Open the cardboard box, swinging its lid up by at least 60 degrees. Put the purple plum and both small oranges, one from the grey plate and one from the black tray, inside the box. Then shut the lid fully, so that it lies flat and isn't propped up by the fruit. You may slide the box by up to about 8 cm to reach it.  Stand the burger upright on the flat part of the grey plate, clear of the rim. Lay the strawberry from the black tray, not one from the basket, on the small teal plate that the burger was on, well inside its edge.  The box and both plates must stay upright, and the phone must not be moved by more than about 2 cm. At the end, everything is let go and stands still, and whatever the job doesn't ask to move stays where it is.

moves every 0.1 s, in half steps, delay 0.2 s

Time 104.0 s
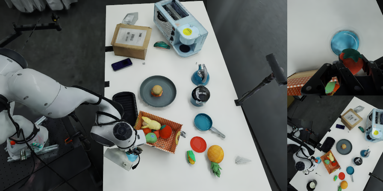C562 R488757304500600501412499548043e400618324

R503594495
R509570495
R513550496
R514540498
R512528498
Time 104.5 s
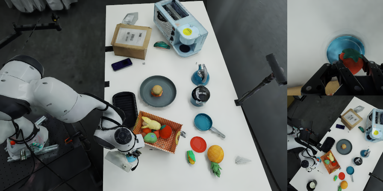C562 R486772304499600501412499548043e408624325

R510522497
R510516497
R510514497
R508512498
R508512498
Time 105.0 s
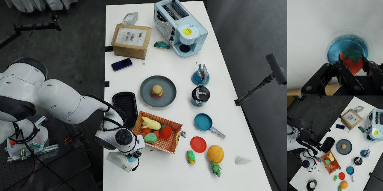C562 R487775303499600501412499548043e410627324

R506512498
R506510498
R504506499
hold
hold
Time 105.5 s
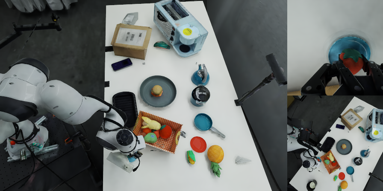C562 R488777303499600500412499547043e411628324

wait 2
R496498501
R496498501
R496498501
R496498501
R496498501
R496498501
R496498501500498500519
R496498501500498500519
R496498501500500500519
